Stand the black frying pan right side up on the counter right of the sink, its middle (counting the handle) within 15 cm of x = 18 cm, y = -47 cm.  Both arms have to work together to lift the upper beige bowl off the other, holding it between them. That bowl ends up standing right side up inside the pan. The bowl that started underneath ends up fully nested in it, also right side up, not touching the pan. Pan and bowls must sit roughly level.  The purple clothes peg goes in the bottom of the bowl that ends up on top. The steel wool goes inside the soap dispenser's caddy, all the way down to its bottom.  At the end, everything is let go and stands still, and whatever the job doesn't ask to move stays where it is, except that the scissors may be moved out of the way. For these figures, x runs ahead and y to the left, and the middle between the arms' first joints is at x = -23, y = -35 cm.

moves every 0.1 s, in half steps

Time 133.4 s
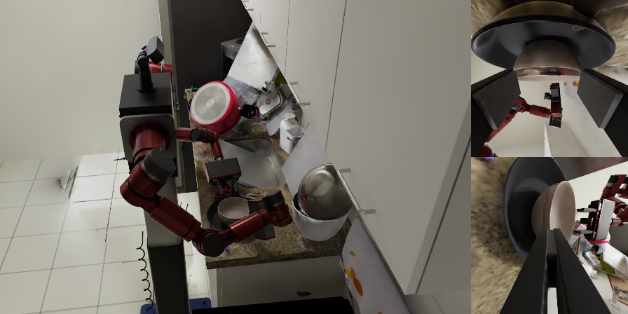C534 R514803586458558570479419554000e482766511 L495807629528548417594501533062e417787720

R508474489 L499476508e492500487
R508476489 L499476508e490500482
R505484493 L499484504
R503482496500500500540 L499486504
R500476498500500500540e501502504 L499482504
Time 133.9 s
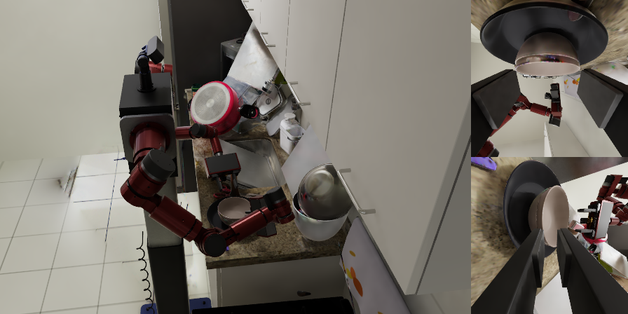C534 R515798584458558570479419554023e483764510 L494802631528548417594502533062e416787718

R500472500500500498532e501502504 L499478504
R499470504502500500512 L501478504
R500472500 L501478504e495498477
R502472498 L499478504e494496473
R502472500 L500476502
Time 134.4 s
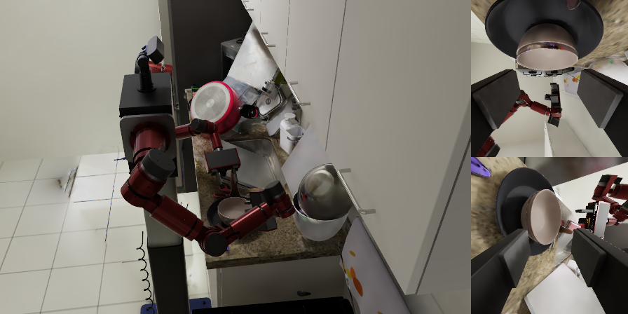C534 R514791584457557570479418554045e484763510 L494797633528548417595501533062e416787715

R502476500 L502480502
R500488498 L502490500
hold
hold
hold
L512502514502500500500e509500505
